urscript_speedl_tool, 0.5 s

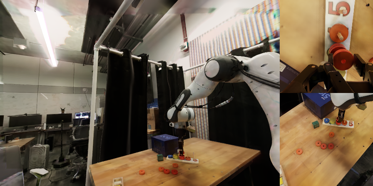R 284 316 867, -2 100 0, -40 0 -92, 36. Camera 379, 1 -14 99, 100 5 0

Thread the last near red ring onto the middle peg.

speedl(in_tool([0.000, 0.001, -0.001, 0.01, 0.00, 0.00]), a=5)
rq_move(255)
